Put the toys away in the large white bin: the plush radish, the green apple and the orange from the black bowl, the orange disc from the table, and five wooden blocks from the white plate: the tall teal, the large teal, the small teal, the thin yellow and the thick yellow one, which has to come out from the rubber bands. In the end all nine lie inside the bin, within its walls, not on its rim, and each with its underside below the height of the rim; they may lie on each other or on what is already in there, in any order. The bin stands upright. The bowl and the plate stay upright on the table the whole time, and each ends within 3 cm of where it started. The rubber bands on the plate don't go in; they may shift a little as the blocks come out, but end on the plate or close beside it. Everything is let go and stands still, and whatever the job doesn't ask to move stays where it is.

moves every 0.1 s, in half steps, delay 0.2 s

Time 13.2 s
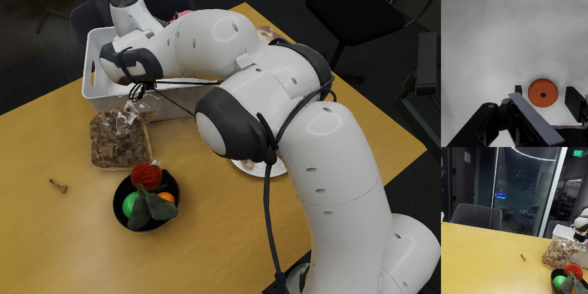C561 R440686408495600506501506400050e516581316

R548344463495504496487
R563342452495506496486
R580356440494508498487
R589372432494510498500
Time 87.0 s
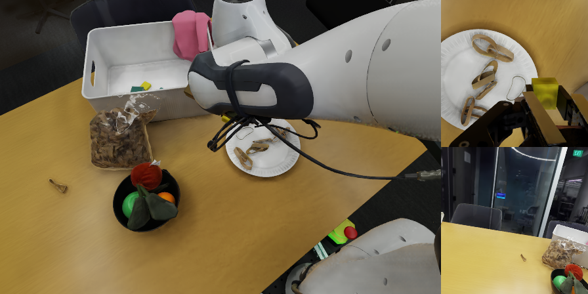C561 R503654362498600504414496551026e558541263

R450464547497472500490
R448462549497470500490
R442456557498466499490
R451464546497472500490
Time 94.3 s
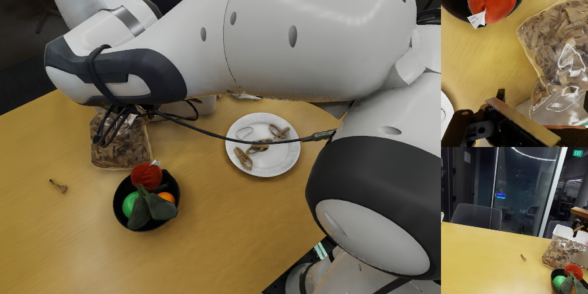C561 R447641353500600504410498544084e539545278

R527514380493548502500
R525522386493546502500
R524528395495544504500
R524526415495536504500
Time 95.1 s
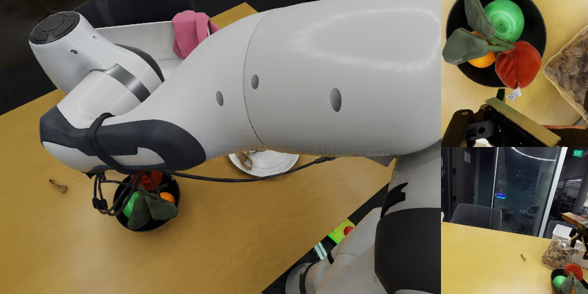C561 R447648329502600502429500571084e544542269

R521526466495514504500
R518522466495512504500
R517520468495512504500
R516520469495512504500
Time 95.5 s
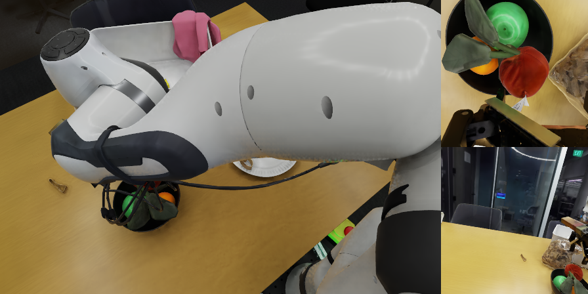C561 R448652327502600502431500572084e544542269

R514520468495512504500
R514518471495512504500
R513512472495512504500
R514508475495512504500
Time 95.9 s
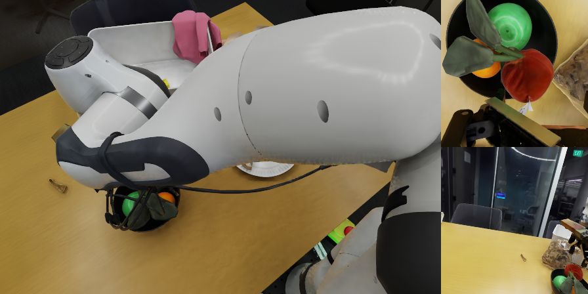C561 R449655326501600502431499572084e544542269

R514506475495512504500
R512506477495512504500
R512506477496512502500
R514504481496510502500
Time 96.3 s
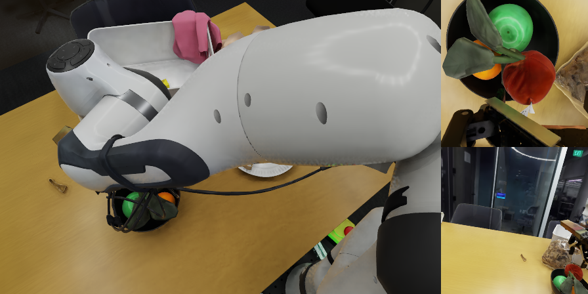C561 R449655325501600502431499573084e544542269

R512498487499506502500
R510494493
R508492499
R504494501
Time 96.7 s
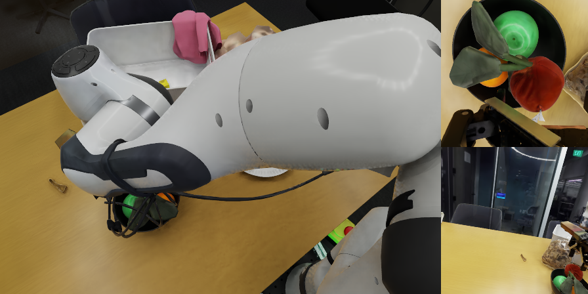C561 R449657322501600500435500576084e545542268

hold
hold
R496504502
R496504502
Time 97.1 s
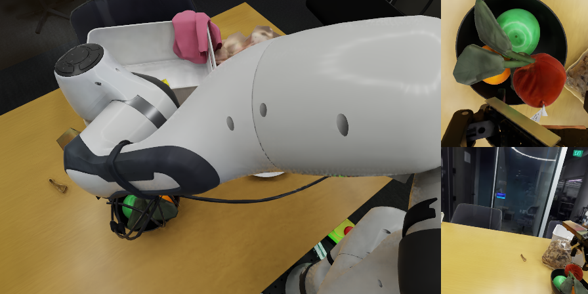C561 R451655322500600501435499576084e547542267

R496504502
R496504502
R496504502
R496504502
R496504502
R496504502
R496504502
R496502502
R496500502
R495498504
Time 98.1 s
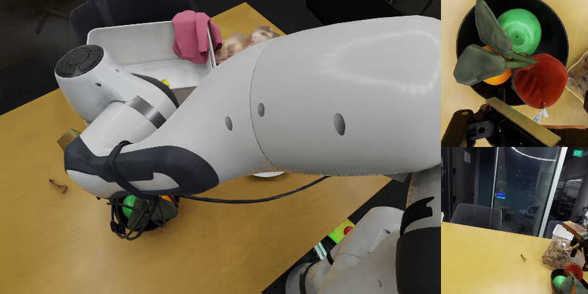C561 R451656322500600500435500576084e547542267

R496496502
R498496503
hold
hold
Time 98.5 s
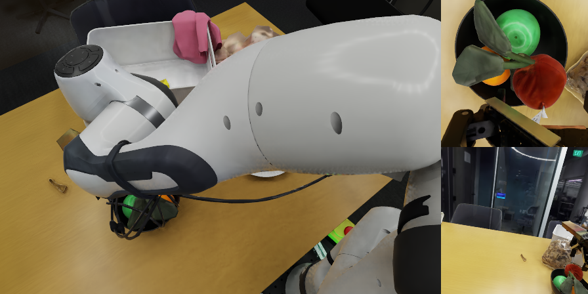C561 R450656322500600500435500576084e546542267

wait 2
R503530502
R504560505
R504578508
R507596508
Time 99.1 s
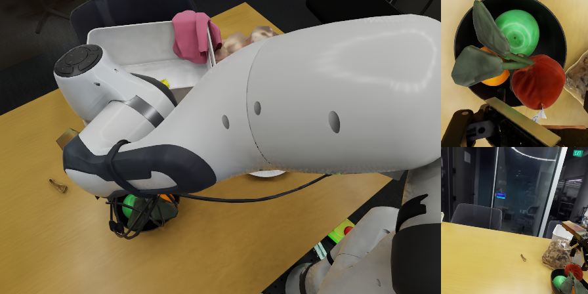C561 R450657322500600500435500576084e545542268

R510602507
R510578507
R512548507
R512518507
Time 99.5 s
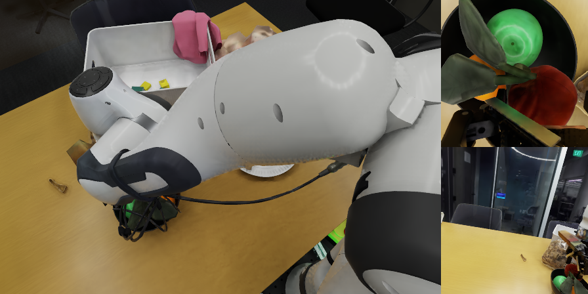C561 R449670323500600499435501576084e540544273

R512500507
R514492508
R514492508504500501460
R514492508504500501460
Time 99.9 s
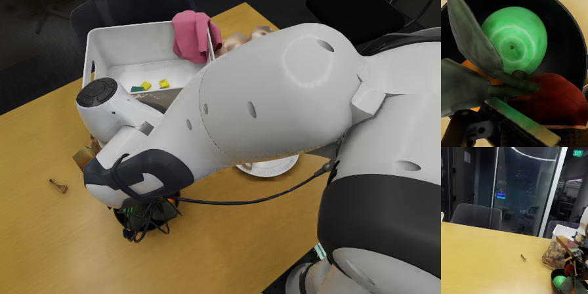C561 R449675322500600498435502576084e537545275

R514492505504500501460
R513494502504500501460
R513498500503500500460
R510500497503500500460
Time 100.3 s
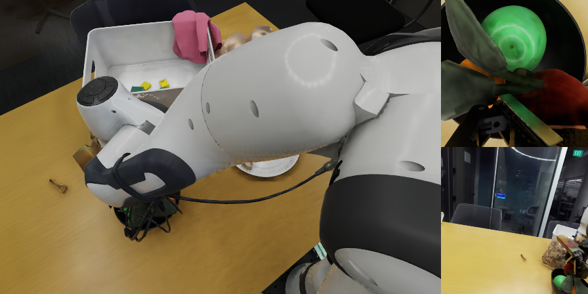C561 R449674324500600499435501576064e537545275

R505498496500502500460
hold
hold
hold
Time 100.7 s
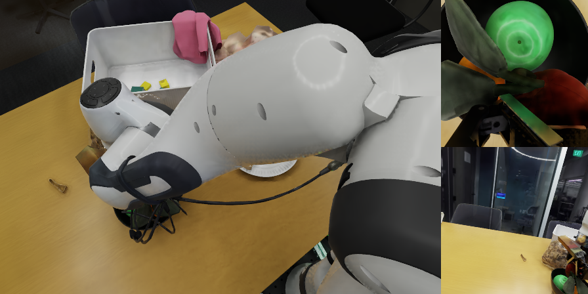C561 R451674324500600500434500575064e539544274

R497500498
R497500498
R497500498
R497476498
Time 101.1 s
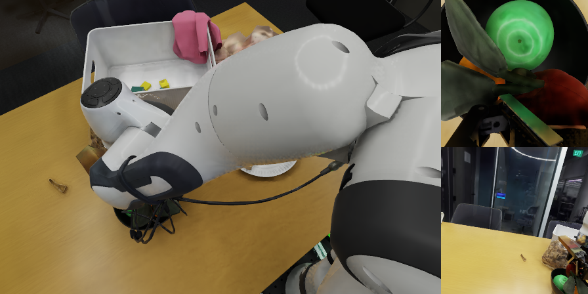C561 R451674324500600500435500576064e539544273

R497452498
R497408498
R498372496
R497344500
R495330504
R493348530
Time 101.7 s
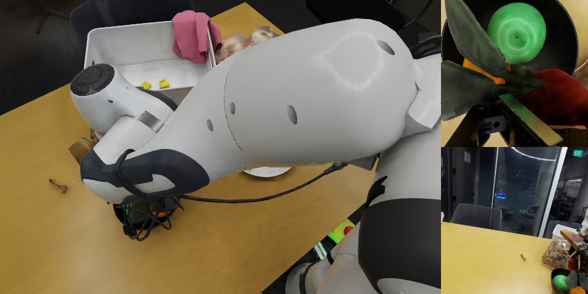C561 R451663324500600502435499576064e543543270

R488372553496498502490
R485402576498496503490
R482424591496494502490
R480434600496494502490
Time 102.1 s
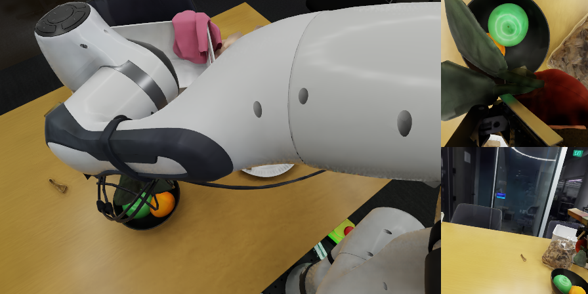C561 R451639329499600504437496577064e550541265

R476436605497494500490
R472438607497492500490
R470440607498492499490
R471454608498492499490
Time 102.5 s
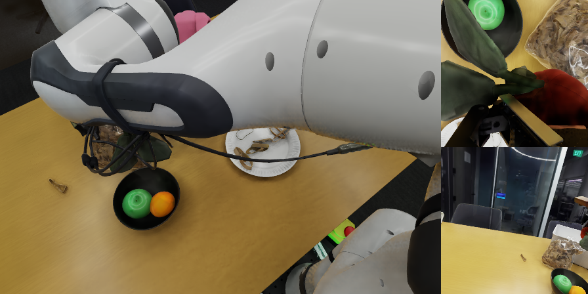C561 R451627342496600506438493578064e549542267

R472466611501492498490
R473478612501492498490
R479492584500492497490
R479502584500492497490
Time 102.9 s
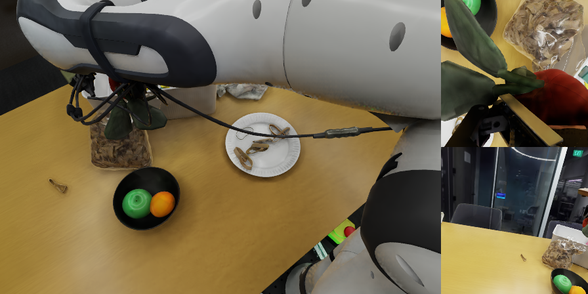C561 R449618355494600508438490578064e545543273

R480506590500492497490
R480506600502492497490
R479508612502492497490
R477512618502492497490
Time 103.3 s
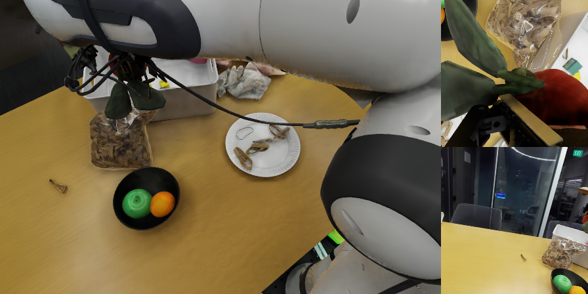C561 R447617366493599509438488578064e541545279

R475514616501492498490
R476524615501492498490
R476532612501492498490
R477538608503490500490
